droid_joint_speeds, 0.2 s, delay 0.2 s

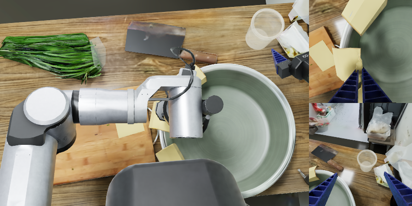R joints 6 -52 -21 -117 -67 56 -100, 429 -383 257, 77 23 -60, 28 -96 -2, 103. L joints -82 15 -76 -90 65 85 13, 292 -88 142, 13 -4 -99, -31 -95 0, 9. Camera 130 -6 1148, 20 -2 -98, -10 -100 0

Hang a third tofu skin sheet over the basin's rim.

[0.00, 0.00, 0.00, 0.00, 0.00, 0.00, 0.00, 0.00, -0.01, 0.00, 0.00, 0.01, 0.00, 0.01, -0.01, 1.00]
